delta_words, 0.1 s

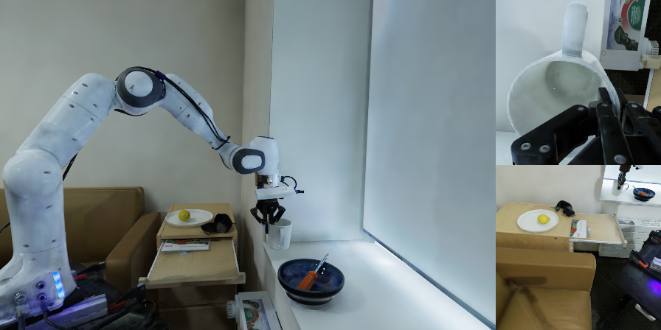R 76 377 968, 4 100 1, -99 4 -14, 6. Camera 487, 0 14 99, 100 0 0

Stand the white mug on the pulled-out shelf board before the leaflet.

R right 2 down 1 away 1 tipaway 0 close 6
